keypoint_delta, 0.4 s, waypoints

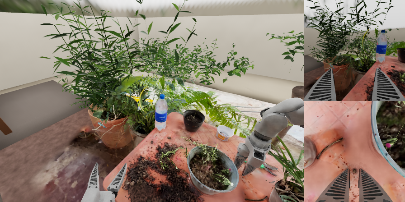R 455 649 338, -6 99 -9, -83 0 56, 26. L -184 548 309, 0 14 99, 100 0 0, 119. Base. Camera 685, 0 54 84, 100 0 0

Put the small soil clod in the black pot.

R500519500504499497497499502 L500500500 B500500500
